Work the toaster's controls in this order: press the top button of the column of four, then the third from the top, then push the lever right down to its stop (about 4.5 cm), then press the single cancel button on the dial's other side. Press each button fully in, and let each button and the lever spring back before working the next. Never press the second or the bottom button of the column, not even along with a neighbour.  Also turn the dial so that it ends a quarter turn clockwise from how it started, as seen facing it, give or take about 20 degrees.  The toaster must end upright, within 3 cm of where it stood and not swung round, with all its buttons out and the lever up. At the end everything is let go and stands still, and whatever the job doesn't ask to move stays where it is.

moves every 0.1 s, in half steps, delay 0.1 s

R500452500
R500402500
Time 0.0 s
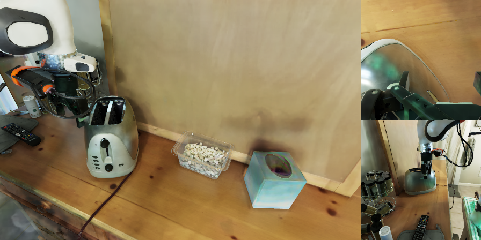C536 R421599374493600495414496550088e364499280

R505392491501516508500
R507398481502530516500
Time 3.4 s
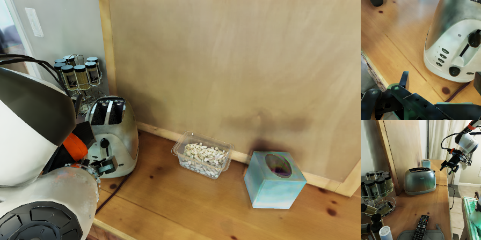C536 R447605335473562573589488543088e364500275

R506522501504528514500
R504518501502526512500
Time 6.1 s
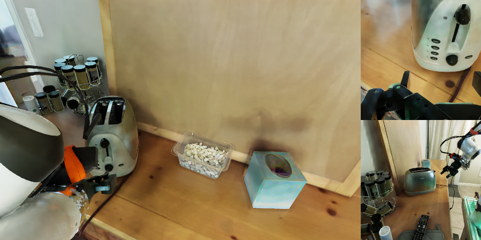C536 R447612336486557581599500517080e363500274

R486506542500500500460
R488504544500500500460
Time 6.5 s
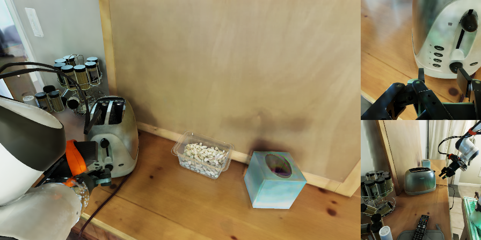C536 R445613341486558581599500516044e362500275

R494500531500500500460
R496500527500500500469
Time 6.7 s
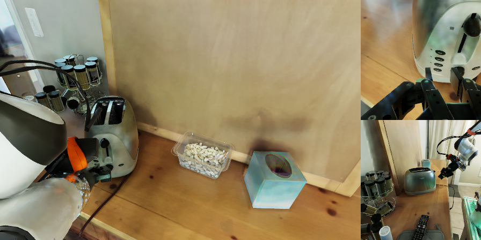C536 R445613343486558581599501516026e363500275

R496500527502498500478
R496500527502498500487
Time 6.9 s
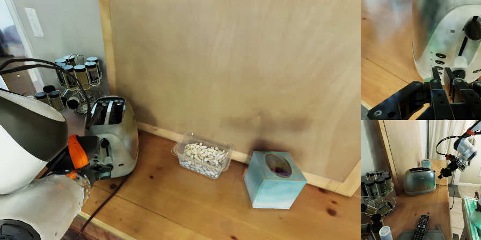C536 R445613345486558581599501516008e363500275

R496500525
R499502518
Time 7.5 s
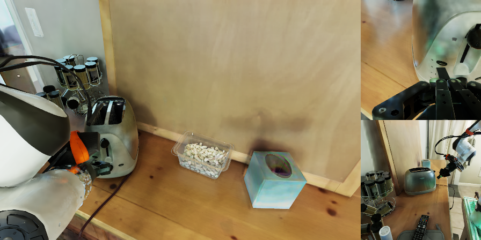C536 R444613348486557581599501516000e363500275

R501502506
R501502506
R501502504
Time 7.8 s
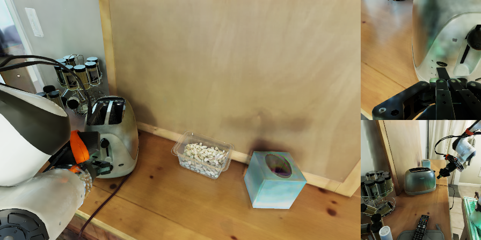C536 R444613348486557581599500517000e363500275

hold
hold
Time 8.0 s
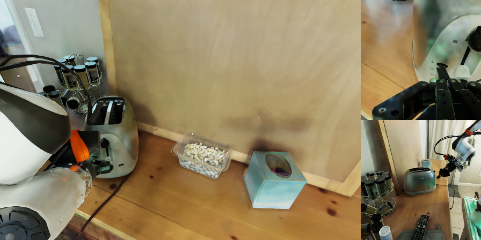C536 R444613349486557581599500517000e363500275

hold
hold
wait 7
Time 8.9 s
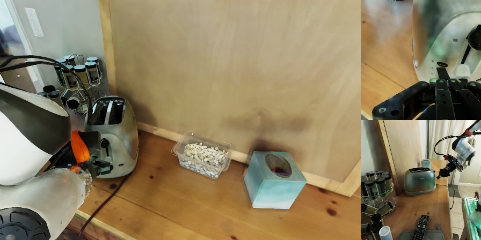C536 R444613349486557581599501517000e363500275

R501498508
R499500518
R498500525
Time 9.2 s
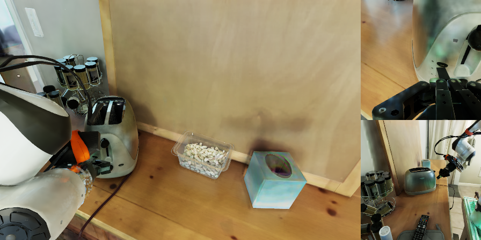C536 R444613349486557581599500517000e364500275

R496502529
R497502521
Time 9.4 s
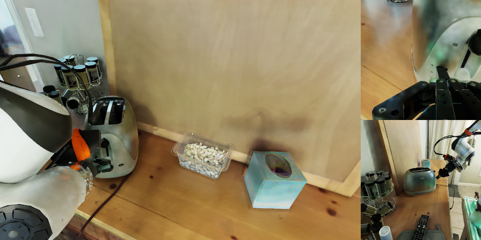C536 R444613351486556581599500517000e364499275

R498502514
R497502510
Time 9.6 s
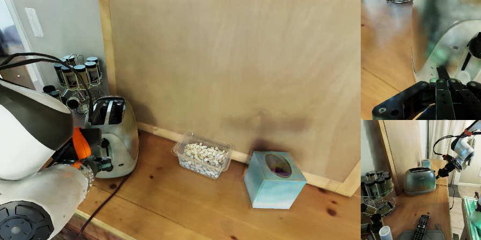C536 R444613351486556581599500517000e364499275

R497502510
R503502481
R508502456
R510502444
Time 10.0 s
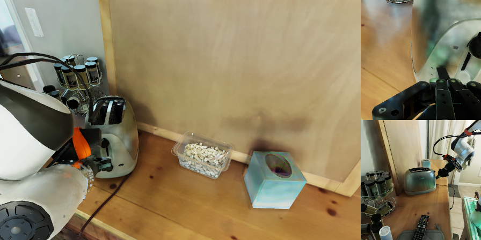C536 R444613351486556581599500516000e364499275

R505520451
R497530468
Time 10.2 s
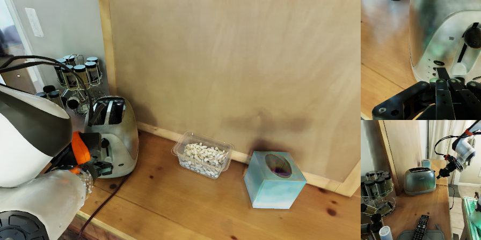C536 R445614347488557581599499515000e364500275

R489540483498494502500
R486542490499494504500
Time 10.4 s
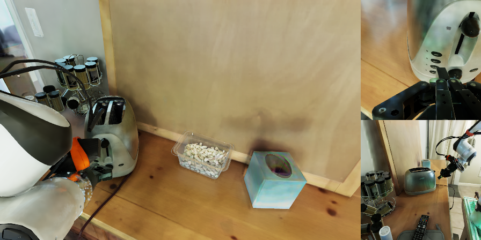C536 R446616345489557581599499514000e365499275

R489536496
R494520499
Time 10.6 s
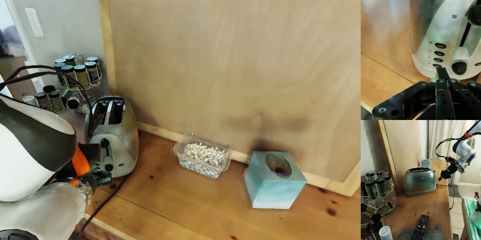C536 R445619344488558580599499515000e368499277

R495508509
R496500515
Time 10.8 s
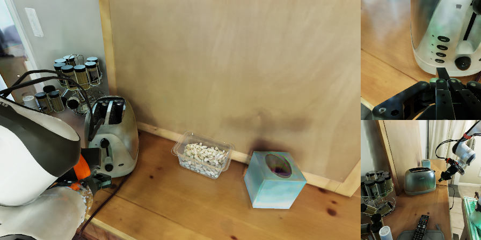C536 R445621344487558580599500516000e370499278

R497494521
R495494523
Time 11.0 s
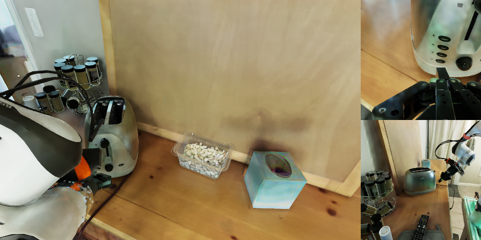C536 R445622345487558580599500516000e370499278

R496496525
R497498519
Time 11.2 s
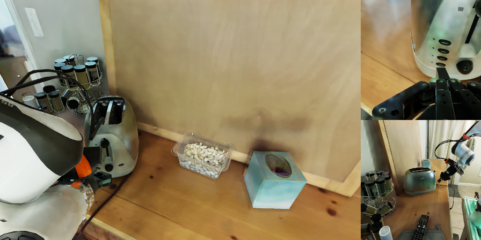C536 R444621346487557581599500516000e371499279

R498500512
R501500506
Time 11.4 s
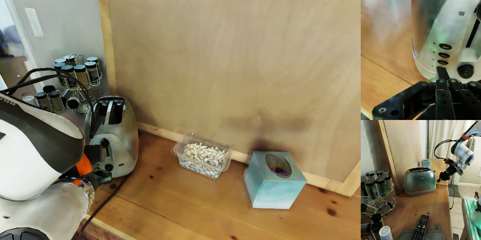C536 R444621347486557581599501516000e371499279

hold
hold
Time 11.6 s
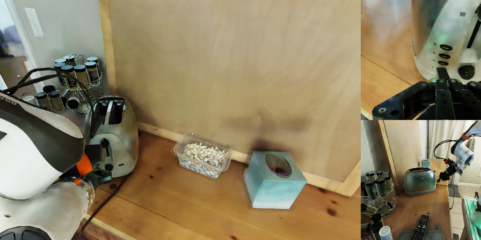C536 R444621348486557581599501516000e371499279

hold
hold
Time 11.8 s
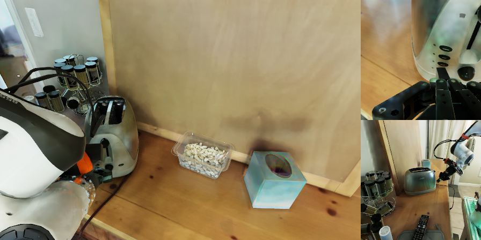C536 R444621348486557581599500517000e371499279

hold
hold
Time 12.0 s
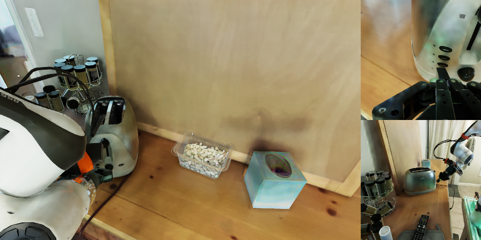C536 R444621348486557581599500517000e371499279

hold
hold
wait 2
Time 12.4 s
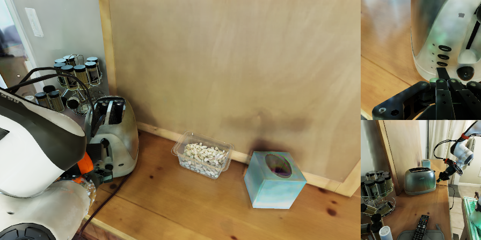C536 R444621348486557581599500517000e371499279

hold
hold
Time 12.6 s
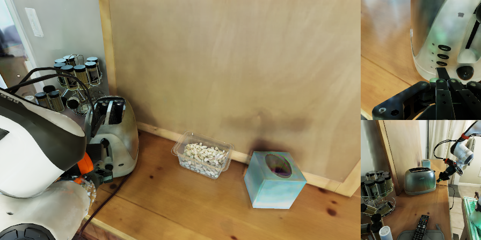C536 R444621348486557581599500517000e371499279

R497500508
R494500515
R495500519
R493502523
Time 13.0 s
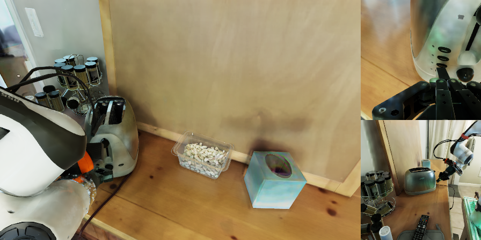C536 R444621349486557581599500517000e371499280

R494502517
R494504513
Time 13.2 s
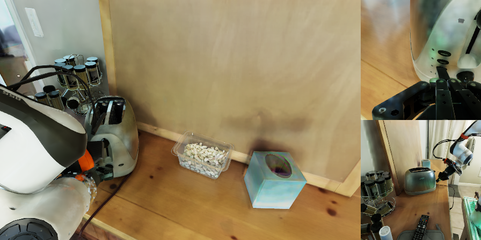C536 R444621350486557581599500517000e371499280

R493502509
R493502509
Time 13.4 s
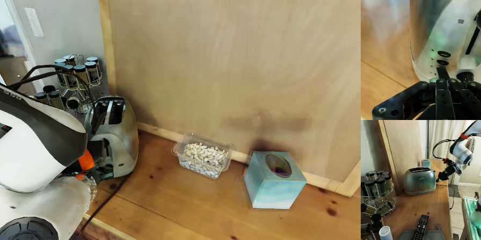C536 R444621350486557581599500516000e371499280

R499502480
R503500451
R504500447
R517454449514498502500
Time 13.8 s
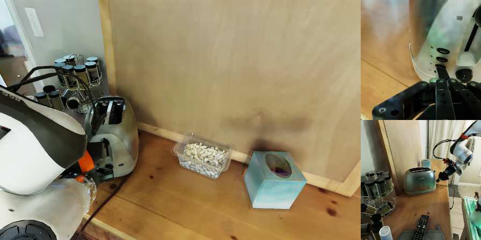C536 R445621348487558581599500516000e371499280

R527406464529496506500
R535366479541496506500
